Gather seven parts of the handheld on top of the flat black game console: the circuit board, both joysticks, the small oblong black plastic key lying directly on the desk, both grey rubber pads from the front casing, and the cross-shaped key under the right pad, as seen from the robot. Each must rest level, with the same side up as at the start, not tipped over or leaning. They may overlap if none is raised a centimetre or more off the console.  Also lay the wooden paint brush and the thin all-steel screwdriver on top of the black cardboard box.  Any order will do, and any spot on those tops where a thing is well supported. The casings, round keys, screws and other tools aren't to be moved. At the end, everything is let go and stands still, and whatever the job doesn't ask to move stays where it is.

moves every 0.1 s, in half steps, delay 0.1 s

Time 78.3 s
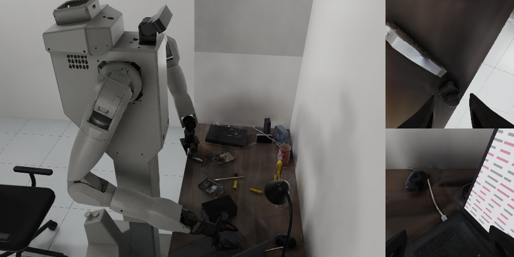C534 R545808491593535489489500401089e393752515 L494834663499600502403500475036e458691716 E500558

L498500498500500500495
L498498500500500500495
L500498500500500500495
L502498502500500500495
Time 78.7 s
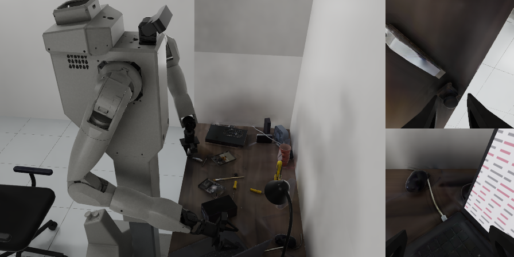C534 R545808491593535489489500401089e393752515 L494834663499600502403500475030e458692716 E500558

L502498502500500500495
L500496500500500500495
L500496498500500500495
L500496500500500500495
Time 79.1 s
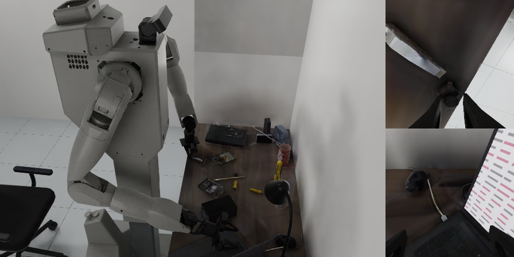C534 R545808491593535489489500401089e393752515 L494834663499600502403500475022e458692716 E500558

L500498500500500500495
L500498500500500500495
L500498500500500500495
L500496500500500500495
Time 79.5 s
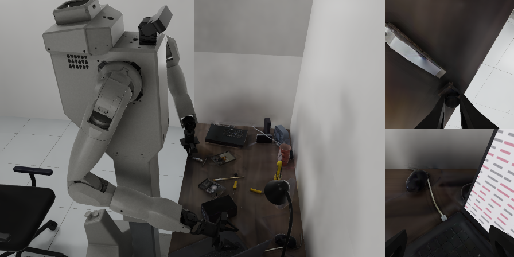C534 R545808491593535489489500401089e393752515 L494834663499600502403500475015e458692716 E500558

L500496500500500500495
L500498500500500500495
L500498500500500500495
L500498500500500500507
